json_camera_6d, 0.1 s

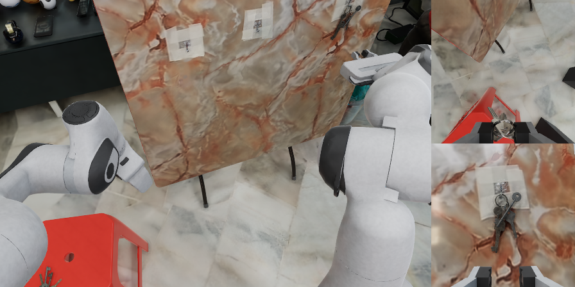R 452 -278 1005, -33 -75 57, 94 -22 25, 24. L -239 80 857, 6 50 86, 78 52 -35, 17. Camera 1061, 0 -56 -83
{"right": {"position": [0.452, -0.278, 1.005], "rotation": [0.060, -0.619, -0.783, 0.943, -0.221, 0.247], "gripper": 0.024}, "left": {"position": [-0.239, 0.080, 0.857], "rotation": [0.624, -0.695, 0.357, 0.779, 0.518, -0.353], "gripper": 0.017}}

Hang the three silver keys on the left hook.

{"right": {"position": [0.452, -0.277, 1.004], "rotation": [0.060, -0.620, -0.783, 0.943, -0.221, 0.248], "gripper": 0.026}, "left": {"position": [-0.224, 0.056, 0.855], "rotation": [0.547, -0.767, 0.336, 0.834, 0.460, -0.306], "gripper": 0.016}}
